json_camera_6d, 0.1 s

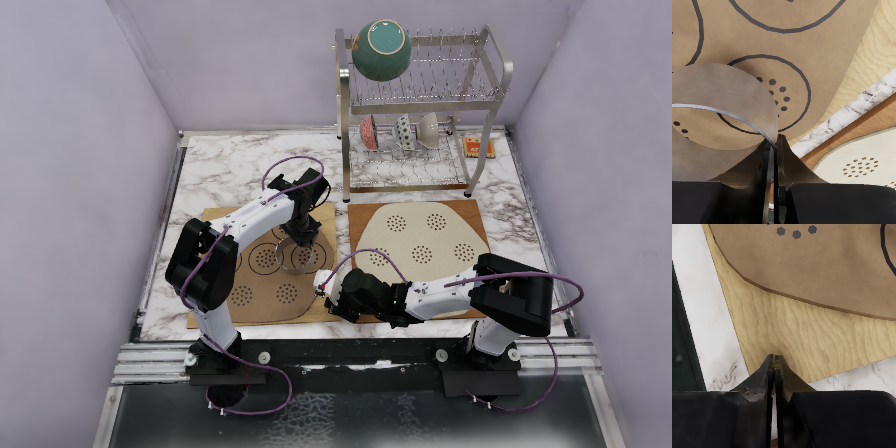R -12 222 958, -75 16 64, 24 -84 48, 0. L -76 49 997, -5 31 95, 72 -65 25, 4. Camera 972, 0 -50 -87
{"right": {"position": [-0.012, 0.222, 0.958], "rotation": [-0.619, -0.513, -0.594, 0.238, -0.844, 0.481], "gripper": 0.000}, "left": {"position": [-0.076, 0.049, 0.997], "rotation": [-0.693, -0.695, 0.194, 0.720, -0.647, 0.251], "gripper": 0.004}}

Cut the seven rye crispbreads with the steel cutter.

{"right": {"position": [0.006, 0.239, 0.974], "rotation": [-0.683, -0.503, -0.529, 0.238, -0.838, 0.491], "gripper": 0.000}, "left": {"position": [-0.111, 0.066, 0.984], "rotation": [-0.673, -0.709, 0.211, 0.738, -0.619, 0.269], "gripper": 0.000}}
